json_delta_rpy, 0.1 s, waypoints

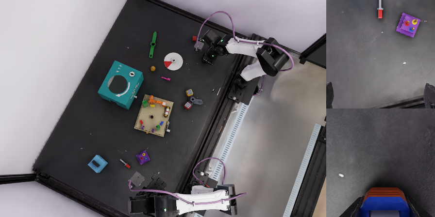R 229 -354 16, 26 2 -97, -2 -100 -3, 32. L 217 373 241, 36 -10 -93, -26 -97 0, 80. Camera 192 275 1369, 9 -20 -98, -90 -43 0

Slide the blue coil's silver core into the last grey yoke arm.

{"right": {"position": {"x": 0.1, "y": 0.5, "z": 8.8}, "rotation": {"roll": -0.3, "pitch": 0.2, "yaw": 1.4}, "grip": 0.00}, "left": {"position": {"x": -0.3, "y": -0.5, "z": 0.5}, "rotation": {"roll": 0.2, "pitch": 0.5, "yaw": 0.3}, "grip": 0.93}}
